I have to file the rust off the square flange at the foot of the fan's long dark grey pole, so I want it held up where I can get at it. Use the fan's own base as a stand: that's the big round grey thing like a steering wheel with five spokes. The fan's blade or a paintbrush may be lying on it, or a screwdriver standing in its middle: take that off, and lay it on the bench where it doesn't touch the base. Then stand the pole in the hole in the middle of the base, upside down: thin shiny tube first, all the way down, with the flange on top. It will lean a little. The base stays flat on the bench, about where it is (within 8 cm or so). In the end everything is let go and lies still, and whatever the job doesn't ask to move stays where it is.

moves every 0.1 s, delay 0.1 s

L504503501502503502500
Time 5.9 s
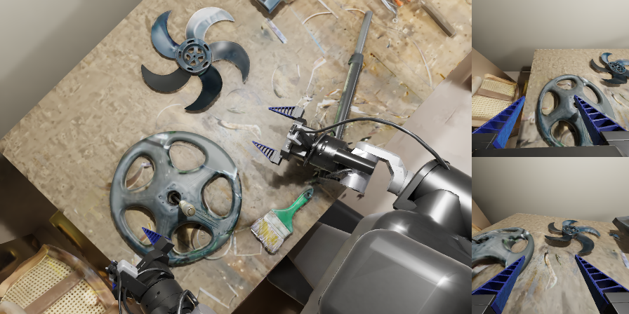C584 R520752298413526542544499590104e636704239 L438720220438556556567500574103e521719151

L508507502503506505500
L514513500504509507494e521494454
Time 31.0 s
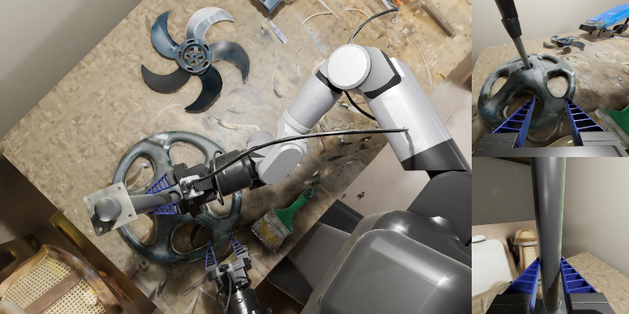C584 R452705243407501464464500593037e561665307 L491761219467540586593500535060e534698105

R500513501e503516497
R499509501
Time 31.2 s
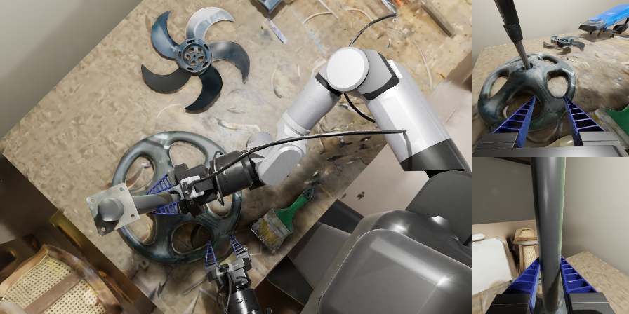C584 R452708243407501463463500593037e561668306 L491761219467540586593500535060e534698105

R499507500
R499503499
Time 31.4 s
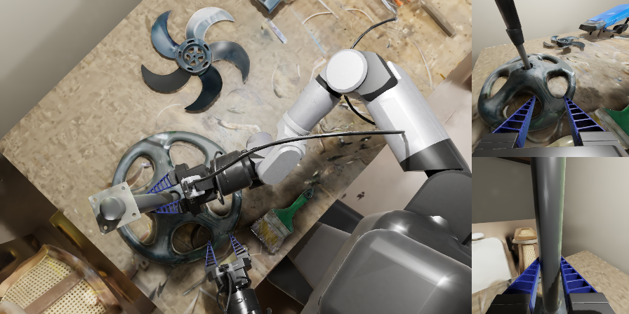C584 R452710243407501464464500593037e561670306 L491761219467540586593500535060e534698105

R499503501
R499505500
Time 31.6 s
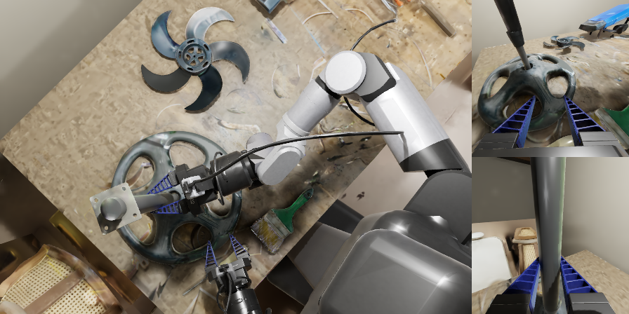C584 R452711243407501464464500593037e561671305 L491761219467540586593500535060e534698105

R500506500
R500504500
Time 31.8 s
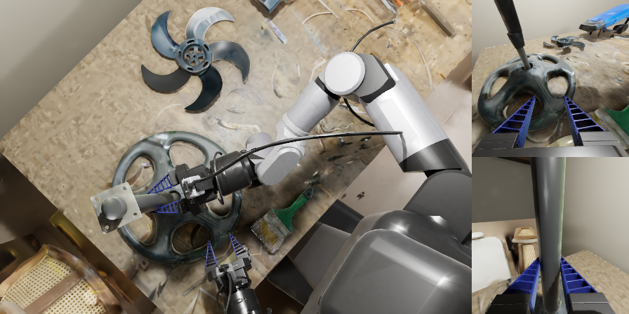C584 R452712243407501464463500593037e561672305 L491761219467540586593500535060e534698105

R500504500
R500502500
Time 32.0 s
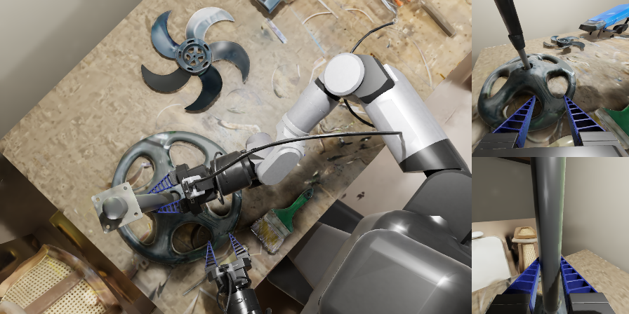C584 R452713243407501464464500593037e561672305 L491761219467540586593500535060e534698105

hold
hold
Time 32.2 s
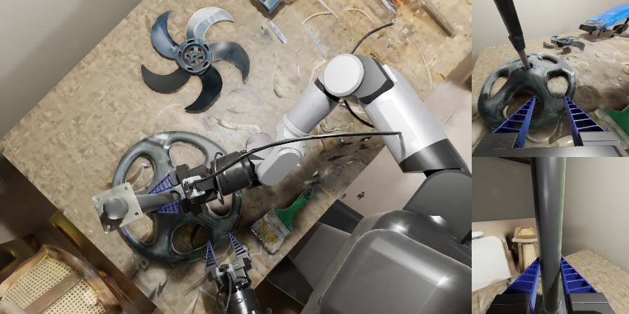C584 R452713243407501464464500593037e561672305 L491761219467540586593500535060e534698105

hold
R500499500499501501540
R500499500499501501540
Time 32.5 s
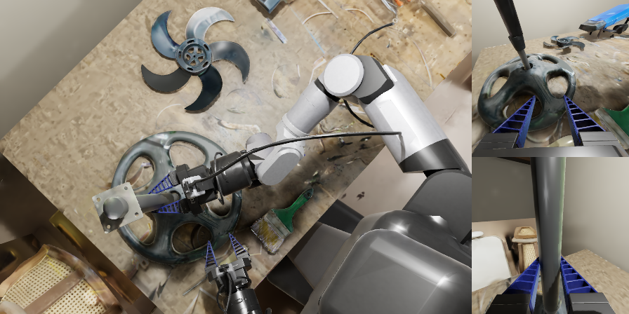C584 R451712244407499464464500593042e561673304 L491761219467540586593500535060e534698105

R501503498500500499540
R502507499500499498540
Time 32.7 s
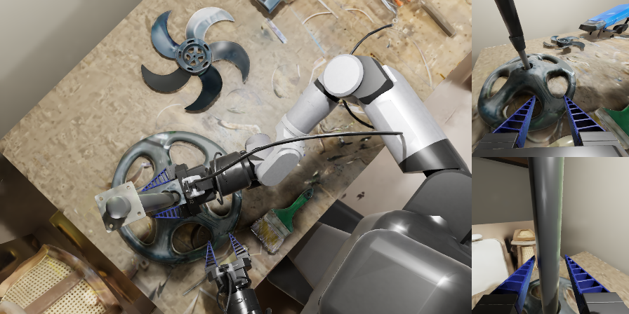C584 R451712243406499465465500594077e561673304 L491761219467540586593500535060e534698105

R502505499500499499526
R500503502500501499513
